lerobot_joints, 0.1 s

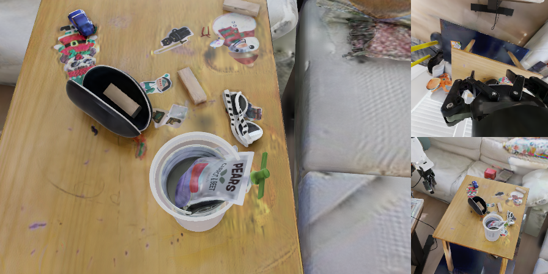R joints 2 -51 2 -147 -5 111 -4, 352 4 193, 27 -8 -96, -15 98 -12, 88. Camera 720 -302 535, 8 45 -89, 99 -17 0
{"j1.pos": 2.0, "j2.pos": -50.8, "j3.pos": 1.8, "j4.pos": -146.9, "j5.pos": -4.7, "j6.pos": 111.0, "j7.pos": -4.1, "grip.pos": 99}

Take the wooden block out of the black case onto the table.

{"j1.pos": 4.1, "j2.pos": -31.6, "j3.pos": 1.5, "j4.pos": -134.7, "j5.pos": -5.6, "j6.pos": 115.3, "j7.pos": -10.9, "grip.pos": 100}
